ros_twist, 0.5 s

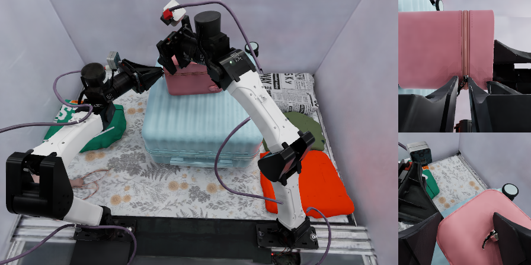R 449 102 395, 57 79 -23, 82 -55 14, 74. L 425 136 339, 73 -68 0, 1 1 100, 16. Camera -97 -3 847, 51 0 -86, 3 -100 1

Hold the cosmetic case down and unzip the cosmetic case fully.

right_twist: {linear: {x: 0.000, y: -0.005, z: 0.001}, angular: {x: 0.00, y: 0.00, z: 0.01}}
right_gripper: {position: 0.033}
left_twist: {linear: {x: 0.071, y: 0.010, z: -0.002}, angular: {x: -0.01, y: 0.00, z: -0.26}}
left_gripper: {position: 0.000}
